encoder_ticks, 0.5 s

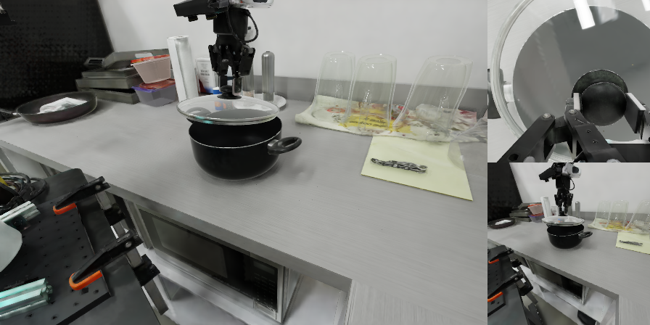R joints -11 13 14 -122 -6 126 4, 527 20 200, -15 -2 -99, -4 100 -1, 45. Camera 186 -443 359, 52 66 -54, 76 -65 -6
1920,2194,2205,656,1984,3486,2095,45

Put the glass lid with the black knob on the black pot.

1921,2203,2204,661,1984,3489,2093,5
